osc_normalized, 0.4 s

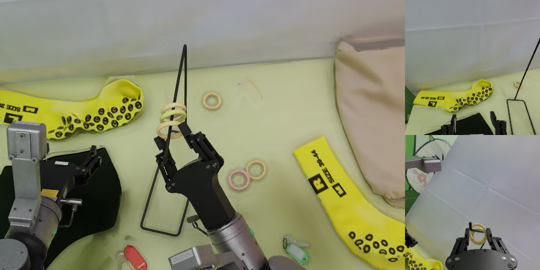R 431 42 281, 84 43 35, 22 -84 50, 34. L 464 218 164, 80 -12 -59, -16 -99 -1, 70. Camera 172 21 983, 35 -3 -94, -8 -100 0

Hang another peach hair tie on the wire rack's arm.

[0.063, -0.012, -0.016, -0.002, -0.004, -0.004, -0.47, 0.000, 0.000, 0.000, 0.000, 0.000, 0.000, -1.00]
